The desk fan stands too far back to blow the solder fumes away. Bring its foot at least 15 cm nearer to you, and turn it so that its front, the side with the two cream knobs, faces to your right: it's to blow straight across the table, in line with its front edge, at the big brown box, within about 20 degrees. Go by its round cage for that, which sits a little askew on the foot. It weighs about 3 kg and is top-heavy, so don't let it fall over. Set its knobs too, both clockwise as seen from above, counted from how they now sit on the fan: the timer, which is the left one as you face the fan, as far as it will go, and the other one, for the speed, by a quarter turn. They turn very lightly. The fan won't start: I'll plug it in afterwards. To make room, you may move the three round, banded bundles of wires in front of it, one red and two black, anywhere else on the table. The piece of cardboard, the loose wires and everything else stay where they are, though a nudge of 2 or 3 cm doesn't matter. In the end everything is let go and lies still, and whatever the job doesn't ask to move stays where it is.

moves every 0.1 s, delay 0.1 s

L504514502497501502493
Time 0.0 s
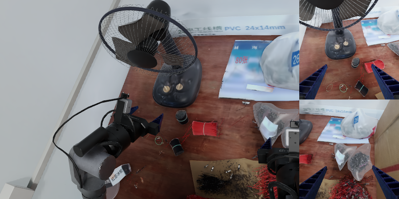C555 R530691312512559580599499486104e508685209 L427688348537555575590499456104e383686249

L509529504495503503493
L510529504495503503500e484496510
L509530503494503503493e480494514
L511533504494504504493
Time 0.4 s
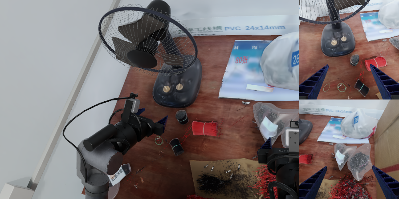C555 R530691312512559580599499486104e508685209 L430698350537561570589499454096e381685252

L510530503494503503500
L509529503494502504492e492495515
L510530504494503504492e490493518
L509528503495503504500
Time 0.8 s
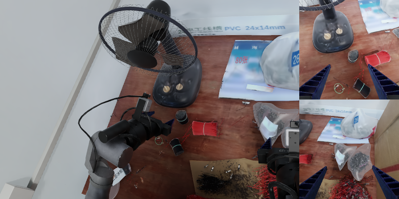C555 R530691312512559580599499486104e508685209 L434710351536569563587499451086e378684256

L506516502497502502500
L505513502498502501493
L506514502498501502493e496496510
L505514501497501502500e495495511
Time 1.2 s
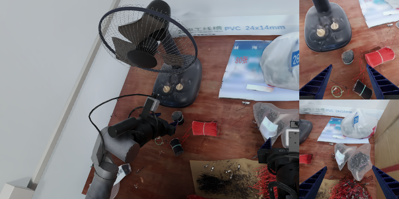C555 R530691312512559580599499486104e508685209 L436718352535573559586500449079e378683260

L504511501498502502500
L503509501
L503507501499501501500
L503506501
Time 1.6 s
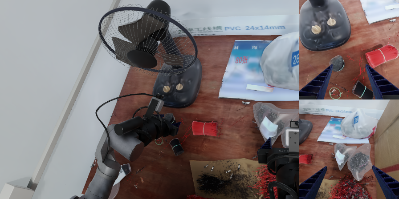C555 R530691312512559580599499486104e508685209 L437722353534575556585500448077e377682263

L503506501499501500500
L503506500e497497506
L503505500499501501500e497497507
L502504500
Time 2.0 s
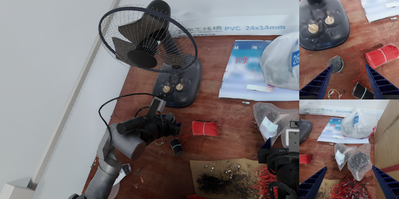C555 R530691312512559580599499486104e508685209 L438725353535576555585500447077e377681264

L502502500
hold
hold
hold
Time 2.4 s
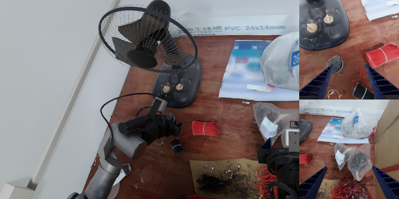C555 R530691312512559580599499486104e508685209 L438725353534577555584501446077e376681265

L488501508
L475502516
L479501513
L490504506
L494507505
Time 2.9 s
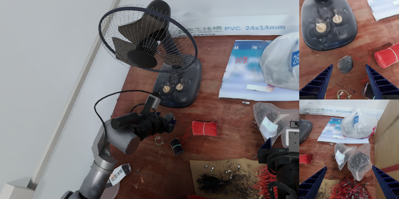C555 R530691312512559580599499486104e508685209 L432726357534576555584501446077e373679266

L494513506
L498518506
L502526506
L504531506
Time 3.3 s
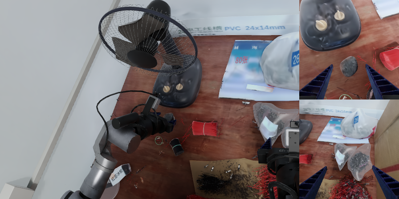C555 R530691312512559580599499486104e508685209 L431732360534576555584501446077e374679267

L502522503
L501508500499500500460
L501500500499500500460
L501500500500500500460
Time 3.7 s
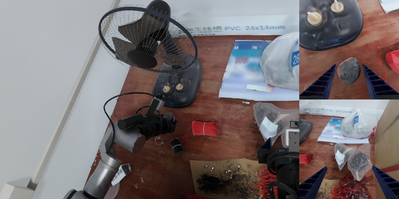C555 R530691312512559580599499486104e508685209 L431739361534577554584500446054e376680267

L500500500500500500460
L500501500500500500461
L500501499500500500462
L500500500500500500462
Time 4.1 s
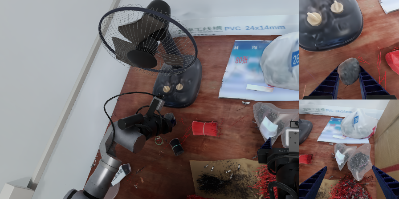C555 R530691312512559580599499486104e508685209 L431739361534577554584500446039e376679268

L507477500
L515454500500502500490
L513462505502502499490
L504486504
hold
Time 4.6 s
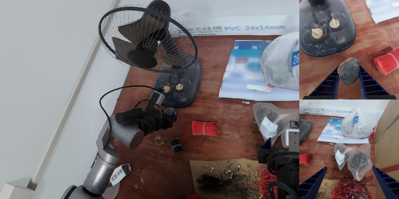C555 R530691312512559580599499486104e508685209 L436727361535577554583500445039e377678270

hold
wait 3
L514497501500502500490
L529496501500504500490
L539495500500505500490
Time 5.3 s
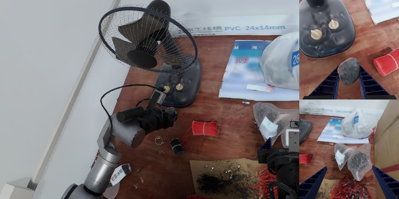C555 R530691312512559580599499486104e508685209 L439727361536577553583500444039e378678272

L526498499
L526499501500503500490
L531501503500504500490
L538499503500505500490
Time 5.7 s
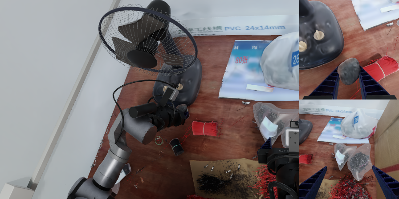C555 R530691312512559580599499486104e508685209 L451726362538577551580500440039e385677276

L525500502500503500490
L525501504500504500490e511491513
L531505505500504500490e515487517
L536504506501505500490
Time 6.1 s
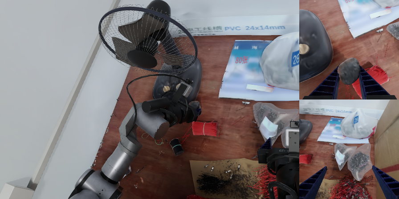C555 R530691312512559580599499486104e508685209 L463726364542577549577500436039e393674281

L522504503500503501490
L518512503500502501490
L521522504500502500490
L517529501e516491507
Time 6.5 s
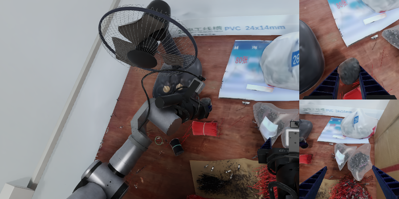C555 R530691312512559580599499486104e508685209 L473729366543576548574500433039e400670285

L507532501e512491507
L500520501500501502520
L500507499500501501520
L502500499500501500517
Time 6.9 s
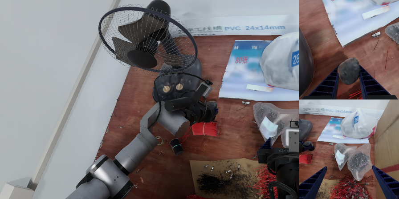C555 R530691312512559580599499486104e508685209 L476738367544577547573500432048e404668287

L501501498
L500502499
hold
hold
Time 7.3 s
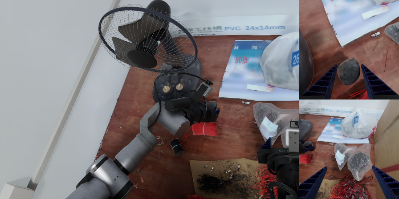C555 R530691312512559580599499486104e508685209 L476739367544577547573500431058e403668287

L492481490
L482462480
L477459477501496500500
L477465475501492499500
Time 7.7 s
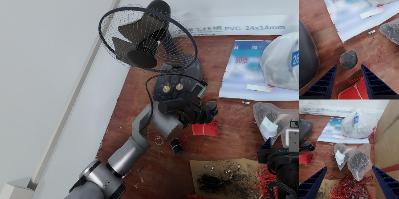C555 R530691312512559580599499486104e508685209 L471730361543577547574500433058e396671284

L479480474501487499500
L479492477501483500500
L483499474499482499500
L482500476500482499500e496510482
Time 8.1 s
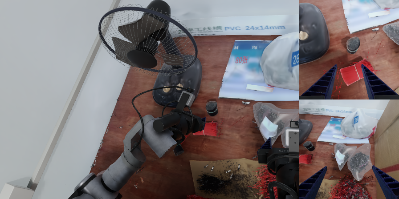C555 R530691312512559580599499486104e508685209 L462722351532577556587501450058e389677276

L482501476500482500506e496507486
L481501477500483501506
L483502476500482500505
L482504476499482500500
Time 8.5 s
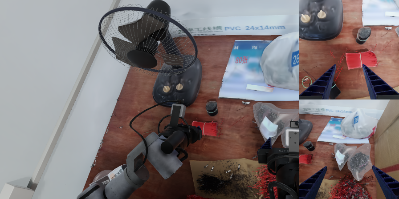C555 R530691312512559580599499486104e508685209 L454722342515576563597501476063e389681268

L482506475499482500500e501504489
L481507476500482500500e500503492
L483509479500484501500
L486510481499486500500
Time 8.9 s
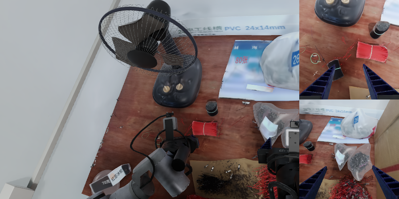C555 R530691312512559580599499486104e508685209 L446724333497576565600500504065e391683263

L488509485499489500500
L493505491500494500500e498500501
L495505493500495500505e497499504
L493504494500495501505
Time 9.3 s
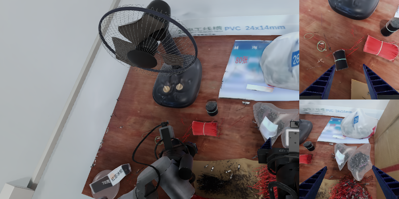C555 R530691312512559580599499486104e508685209 L442727327489577563598499518066e392685259

L493504493500495501500
L495504494500495501500
L496505495499496500500
L496504495499497500500
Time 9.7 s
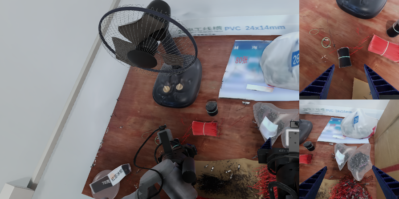C555 R530691312512559580599499486104e508685209 L440728325484576563597500524069e393685259

L495504495500496500500e498499503
L496503496500496500500e498499504
L496502498
L497501499
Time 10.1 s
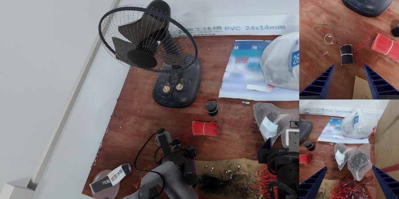C555 R530691312512559580599499486104e508685209 L439729323481577561596500529069e392685259

L498501499
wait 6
L496512509500498500500
L492524517
L492519514500498501500
L492519514
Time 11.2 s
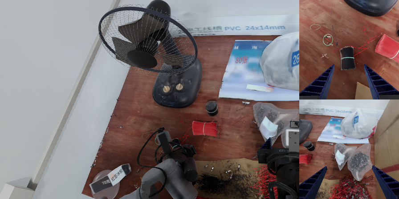C555 R530691312512559580599499486104e508685209 L436735327480577561595500531069e392684260

L494522517500498500500
L492519514e498495514
L498508507500499500460e498496511
L500500503501500500460
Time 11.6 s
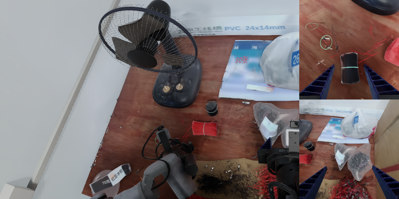C555 R530691312512559580599499486104e508685209 L434743332478577560594500534063e391684262

L502499500500500500460
L502500500500501500462
L502500500500501500463
L501500500500500500463
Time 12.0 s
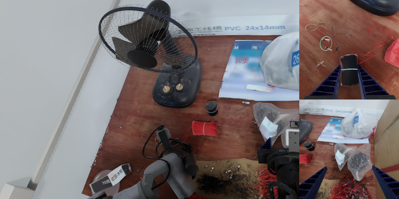C555 R530691312512559580599499486104e508685209 L434743332478577561594500534038e391683263

L507477500500505500490
L513455500500510500490
L512467503501507498490
L504489502
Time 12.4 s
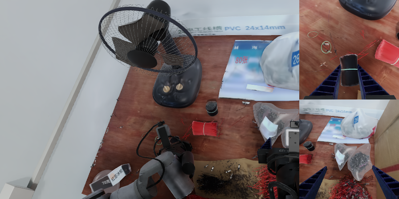C555 R530691312512559580599499486104e508685209 L437733332483577562597501526038e390683265

hold
hold
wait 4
L515497501500506500490
L530494501500512500490
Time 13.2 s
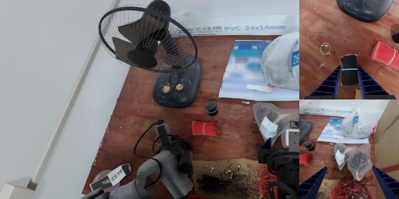C555 R530691312512559580599499486104e508685209 L438731332485577562597500524038e389682266

L532492501501513500490
L532494500500513500490
L536495500500514500490
L531496500501512500490
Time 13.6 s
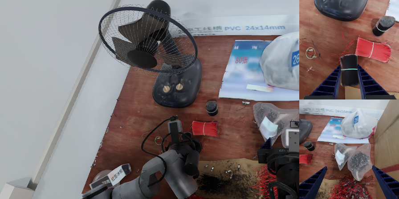C555 R530691312512559580599499486104e508685209 L451729332496577564600500505038e392681269

L531498500500513500490e506492515
L535499500500515500490e507490518
L529497503501512500490
L529499501501512500490
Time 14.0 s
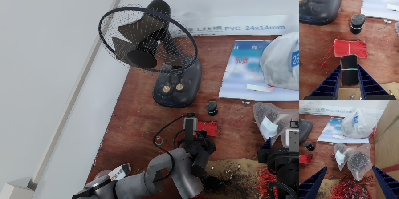C555 R530691312512559580599499486104e508685209 L464728333509577563599500486038e396678274

L535499500501514500490
L530499499500512500490
L529502501500512500490e509489515
L534505501500514500490e511487516
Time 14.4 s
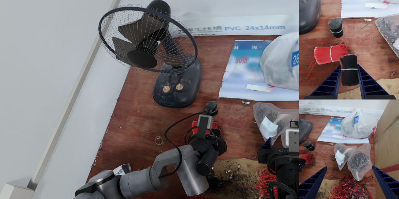C555 R530691312512559580599499486104e508685209 L477728333521577560595500468038e400676278

L527503502501512500490
L522512501501509500490
L521523500500508500490
L514532499500506501490
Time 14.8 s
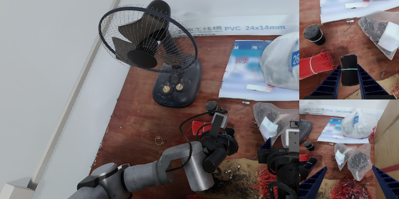C555 R530691312512559580599499486104e508685209 L488732333531576557588499453038e403673281

L507535501e511497500
L502522500500501501519e506497502
L500505501500501501519
L502499500500500500517
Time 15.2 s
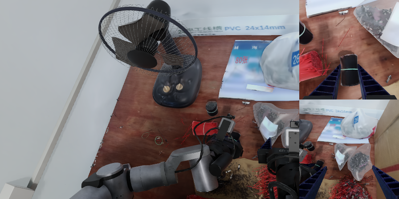C555 R530691312512559580599499486104e508685209 L490743333532577555586500450039e407672281

hold
hold
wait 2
L499476498
L497453496
